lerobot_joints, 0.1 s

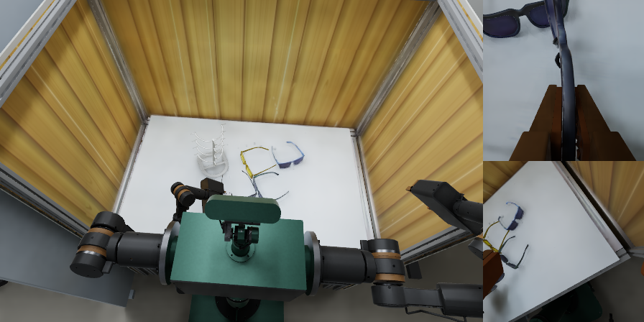R joints 95 23 144 124 120 -97 -92, 179 -498 486, 55 0 -84, -51 -80 -33, 72. L joints -76 -121 145 -137 10 113 42, 299 54 91, 19 -67 -72, -98 -21 -6, 5. Camera -179 0 1198, 53 2 -85, 7 -100 2
{"right_j1.pos": 95.1, "right_j2.pos": 23.0, "right_j3.pos": 144.2, "right_j4.pos": 124.0, "right_j5.pos": 120.1, "right_j6.pos": -97.5, "right_j7.pos": -91.5, "right_grip.pos": 100, "left_j1.pos": -75.9, "left_j2.pos": -120.9, "left_j3.pos": 145.1, "left_j4.pos": -137.0, "left_j5.pos": 9.9, "left_j6.pos": 112.9, "left_j7.pos": 42.0, "left_grip.pos": 7}

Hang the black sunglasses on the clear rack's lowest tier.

{"right_j1.pos": 95.1, "right_j2.pos": 23.0, "right_j3.pos": 144.2, "right_j4.pos": 124.0, "right_j5.pos": 120.1, "right_j6.pos": -97.5, "right_j7.pos": -91.5, "right_grip.pos": 100, "left_j1.pos": -75.1, "left_j2.pos": -120.8, "left_j3.pos": 148.0, "left_j4.pos": -138.2, "left_j5.pos": 12.0, "left_j6.pos": 113.3, "left_j7.pos": 41.2, "left_grip.pos": 2}
